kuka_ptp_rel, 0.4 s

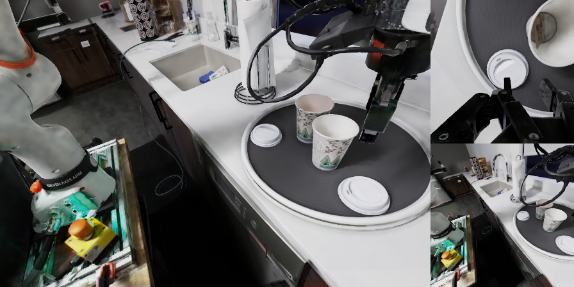R joints -29 25 -2 -93 0 119 28, 582 -352 178, -1 -3 -100, 86 52 -2, 40. Camera 253 -518 447, 21 72 -67, 90 -41 -15

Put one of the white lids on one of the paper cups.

PTP_REL {A1 -1.36, A2 5.04, A3 -0.14, A4 -1.11, A5 0.69, A6 6.29, A7 -2.30}
GRIP(88.0)
